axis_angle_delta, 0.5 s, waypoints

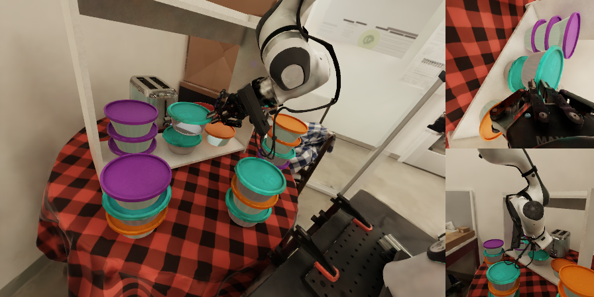R 603 54 224, 58 46 -67, 52 43 74, 13. Camera 178 415 494, 57 -61 -56, -59 -77 24

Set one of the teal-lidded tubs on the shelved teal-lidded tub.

position: 4.9 -1.0 -4.1; rotation: 0.12 -0.07 -0.99 2.5; gripper: 0.0
